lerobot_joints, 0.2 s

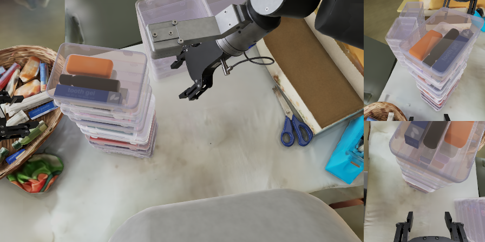R joints 97 48 -88 -108 48 47 53, 380 -18 351, 5 51 -86, 99 6 10, 55. L joints -59 100 59 -112 -52 21 -60, 368 285 350, 31 -59 -74, -93 -37 -10, 53. Camera 105 34 897, 33 -6 -94, -19 -98 0
{"right_j1.pos": 97.2, "right_j2.pos": 47.8, "right_j3.pos": -88.4, "right_j4.pos": -108.3, "right_j5.pos": 48.2, "right_j6.pos": 47.5, "right_j7.pos": 53.5, "right_grip.pos": 79, "left_j1.pos": -59.3, "left_j2.pos": 99.5, "left_j3.pos": 59.2, "left_j4.pos": -112.5, "left_j5.pos": -51.7, "left_j6.pos": 21.0, "left_j7.pos": -60.3, "left_grip.pos": 76}

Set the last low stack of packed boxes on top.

{"right_j1.pos": 97.6, "right_j2.pos": 48.7, "right_j3.pos": -88.5, "right_j4.pos": -108.8, "right_j5.pos": 47.9, "right_j6.pos": 47.2, "right_j7.pos": 54.1, "right_grip.pos": 79, "left_j1.pos": -59.3, "left_j2.pos": 99.9, "left_j3.pos": 59.1, "left_j4.pos": -111.9, "left_j5.pos": -51.6, "left_j6.pos": 20.3, "left_j7.pos": -61.0, "left_grip.pos": 77}
